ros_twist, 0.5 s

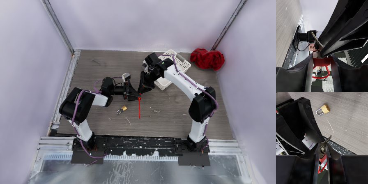R 277 11 176, -2 56 -83, 3 -83 -56, 14. L 246 16 173, 0 -100 -1, 2 -1 100, 34. Camera -138 22 933, 48 0 -88, 1 -100 1

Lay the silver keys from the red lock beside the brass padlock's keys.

right_twist: {linear: {x: -0.001, y: 0.000, z: -0.001}, angular: {x: 0.54, y: -0.04, z: 0.00}}
right_gripper: {position: 0.000}
left_twist: {linear: {x: 0.001, y: 0.003, z: 0.000}, angular: {x: 0.00, y: 0.00, z: 0.00}}
left_gripper: {position: 0.000}
